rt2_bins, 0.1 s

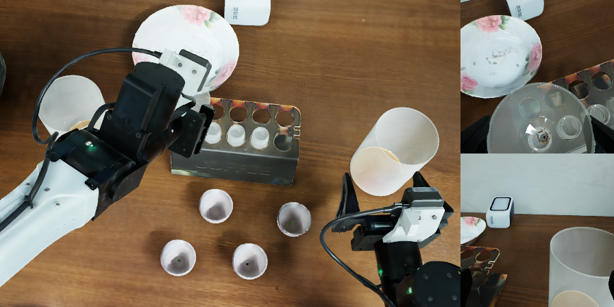R 245 -238 183, 99 7 -9, 6 -100 -4, 99. L 361 43 184, 69 -32 -65, -43 -90 -2, 66. Camera 4 3 856, 38 -4 -92, 1 -100 4

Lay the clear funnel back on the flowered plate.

0 128 128 128 128 128 128 0 136 130 133 119 135 138 97
